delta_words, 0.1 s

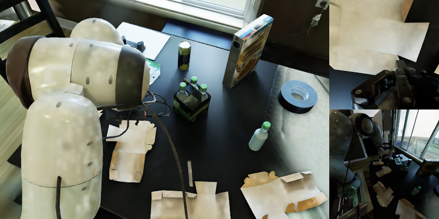R -184 915 593, -20 98 -3, -97 -21 -12, 2. Camera 955, 0 81 58, 100 0 0

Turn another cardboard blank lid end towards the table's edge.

R right 12 down 3 away 19 cw 19 tipleft 1 close 2
